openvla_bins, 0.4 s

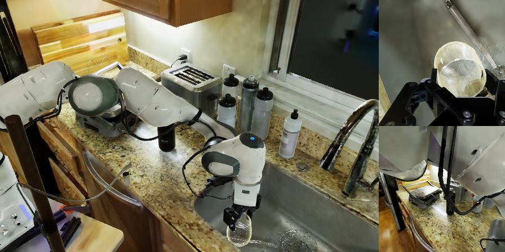R 171 326 1061, -1 84 54, 82 -30 48, 69. Camera 830, 0 -82 -57

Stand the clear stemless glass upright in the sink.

130 160 142 129 131 129 89
